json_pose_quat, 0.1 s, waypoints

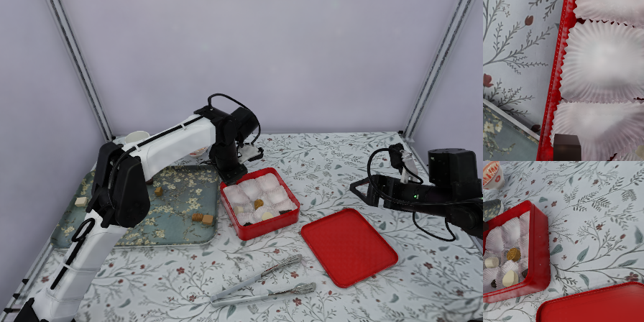R 315 -259 160, 67 53 -52, 29 -83 -48, 92. L 430 77 82, 27 -4 -96, -81 -55 -21, 15. Camera -160 14 667, 75 4 -66, 3 -100 -3
{"right": {"position": [0.315, -0.259, 0.160], "rotation": [0.291, -0.870, -0.032, -0.397], "gripper": 0.092}, "left": {"position": [0.430, 0.077, 0.082], "rotation": [0.048, -0.872, 0.470, -0.129], "gripper": 0.015}}

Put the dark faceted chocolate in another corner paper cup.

{"right": {"position": [0.315, -0.259, 0.161], "rotation": [0.290, -0.870, -0.034, -0.398]}, "left": {"position": [0.425, 0.072, 0.067], "rotation": [0.047, -0.870, 0.477, -0.118], "gripper": 0.014}}
